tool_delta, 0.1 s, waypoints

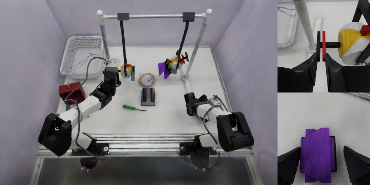R 423 923 399, 82 48 31, 36 -1 -93, 84. L -141 757 559, -1 27 96, 100 1 1, 17. Camera 956, 0 87 50, 100 0 0

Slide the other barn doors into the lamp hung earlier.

R495492502503497501501 L500500500500499500483
